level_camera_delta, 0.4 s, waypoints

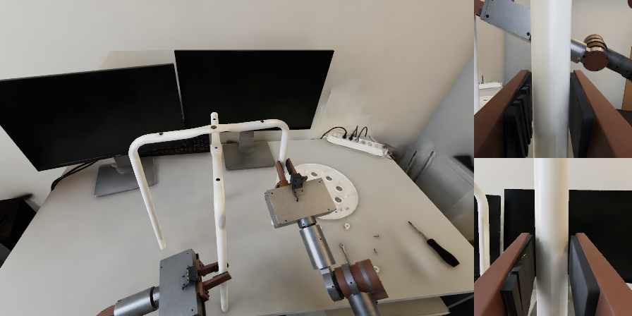R 130 410 430, -26 -32 91, 97 -6 25, 19. L -23 535 212, 93 -27 25, 24 -7 -97, 19. Base. Head 0 42. Camera 761, 1 67 75, 100 -1 0

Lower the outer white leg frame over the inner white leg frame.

R505543496498500499481 L500500500500500500481 B500500500 E500499
